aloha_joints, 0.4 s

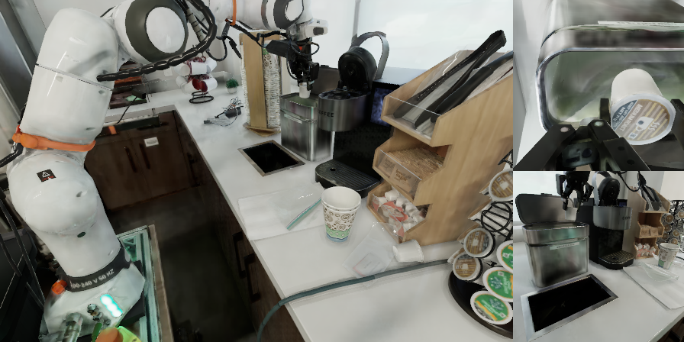R joints 21 33 -1 -65 5 115 12, 740 280 284, 24 16 -96, -12 98 14, 49. Camera 199 -516 487, 32 80 -50, 91 -41 -9
[0.358, 0.567, -0.020, -1.142, 0.080, 1.999, 0.208, 0.55]

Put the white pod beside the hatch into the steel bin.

[0.337, 0.624, -0.003, -1.067, 0.081, 1.986, 0.210, 0.11]
